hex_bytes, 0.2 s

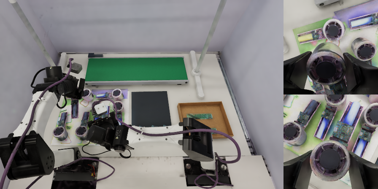R -166 738 270, -41 58 70, 88 5 47, 59. L -323 709 444, 11 76 64, 96 8 -26, 59. Camera 851, 1 86 52, 100 -2 0

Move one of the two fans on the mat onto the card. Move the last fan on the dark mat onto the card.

7017D58BA7F9805811CA474D73282E7F6805805C9A
